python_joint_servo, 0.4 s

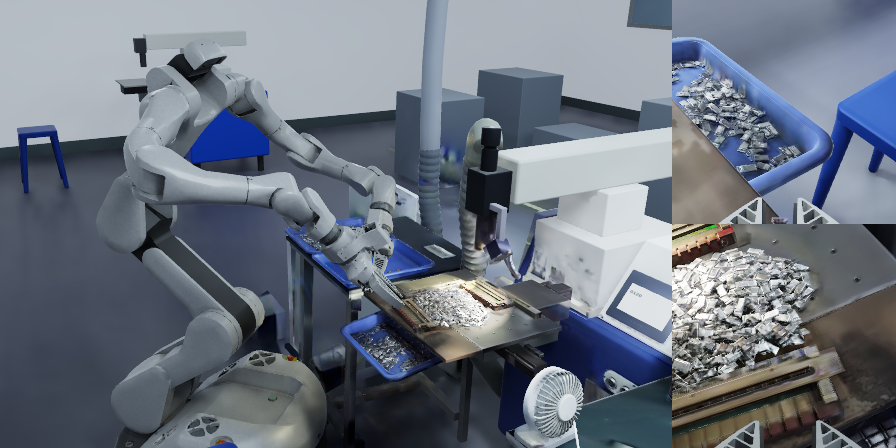R joints 9 -71 -75 -110 96 -35 -16, 611 -181 80, 56 36 -75, 39 -91 -14, 24. L joints 29 43 37 -91 -17 14 -59, 485 -5 16, 9 -82 -57, -99 -11 0, 14. Camera 955 -1619 811, -31 89 -34, 94 33 0
right.servo_j([0.164, -1.241, -1.312, -1.924, 1.682, -0.612, -0.283])
right.gripper.move(0.024)
left.servo_j([0.503, 0.747, 0.647, -1.583, -0.304, 0.243, -1.024])
left.gripper.move(0.014)

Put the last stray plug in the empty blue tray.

right.gripper.move(0.025)
left.servo_j([0.501, 0.746, 0.649, -1.586, -0.298, 0.246, -1.025])
left.gripper.move(0.000)
